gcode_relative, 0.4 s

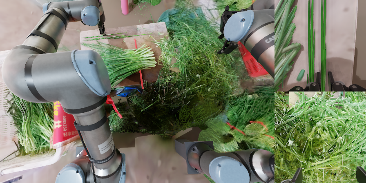R 577 -393 181, 0 0 -100, 97 -23 0, 87. L 787 247 23, -1 0 -100, 99 15 -1, 16. Camera 222 60 738, 22 -3 -98, -3 -100 2

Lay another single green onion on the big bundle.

T1 G91 G1 X0.0 Y0.0 Z0.0 A0.0 B0.0 C0.0 S87.6
T2 G91 G1 X0.2 Y0.1 Z-1.5 A0.0 B0.0 C0.0 S15.9
